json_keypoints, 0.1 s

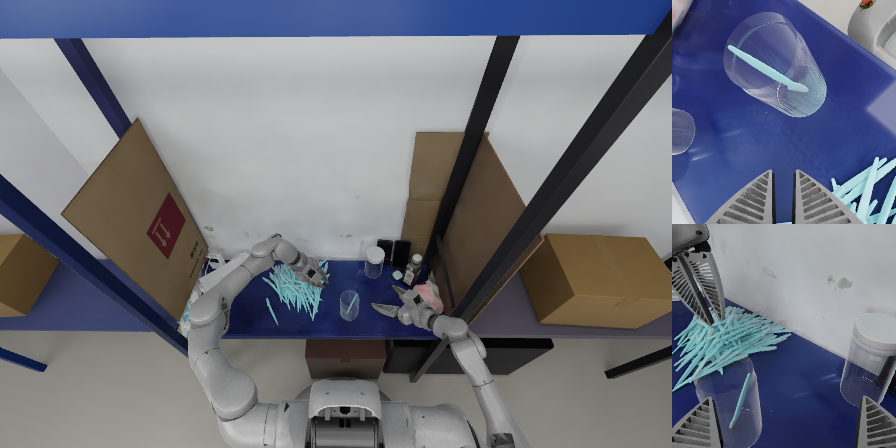R 482 -167 216, 63 57 -53, 67 -74 0, 107. L 570 83 159, 5 -44 -90, -70 63 -34, 14. Camera -74 7 1358, 63 2 -77, 2 -100 -1
{"right": {"points": [407.3, -235.1, 280.1, 439.6, -119.8, 216.3, 525.0, -213.4, 216.2]}, "left": {"points": [564.0, 135.3, 266.4, 557.9, 93.8, 152.7, 581.8, 72.3, 164.4]}}

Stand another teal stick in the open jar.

{"right": {"points": [407.4, -235.2, 280.0, 439.1, -119.3, 216.2, 525.6, -214.0, 216.0]}, "left": {"points": [568.5, 145.1, 260.0, 569.8, 113.7, 142.9, 590.5, 88.3, 155.2]}}
